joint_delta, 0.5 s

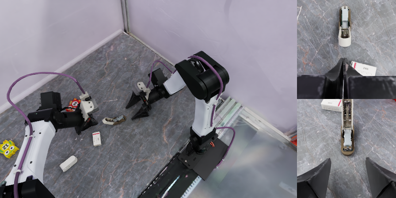R joints -13 105 35 11 -78 -59, 312 -208 34, 31 93 -17, 95 -32 0, 59. L joints -33 133 113 -51 49 67, 363 -63 79, -25 -75 -61, -95 32 0, 0. Camera -1 8 805, 34 -36 -87, -72 -70 1

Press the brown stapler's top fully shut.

R539530467692526628501 L491504496514499493500
